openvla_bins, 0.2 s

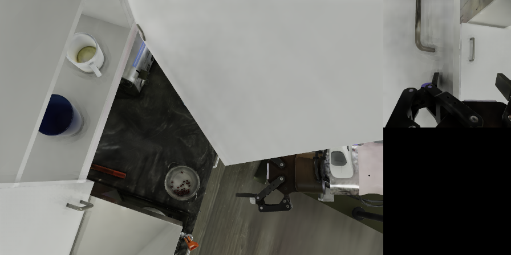R 87 84 788, -94 1 34, -3 99 -10, 87. Camera 1462, 1 -12 -99

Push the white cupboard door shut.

113 137 127 128 127 125 255
